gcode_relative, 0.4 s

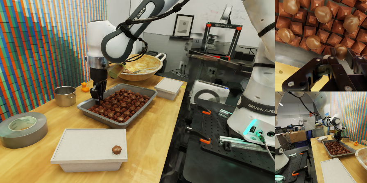R 621 166 41, 0 0 -100, -27 96 0, 20. Camera 213 680 414, 35 -83 -43, -90 -43 9

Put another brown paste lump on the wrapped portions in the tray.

G91 G1 X0.0 Y0.0 Z0.0 A0.1 B0.1 C-0.1 S19.9
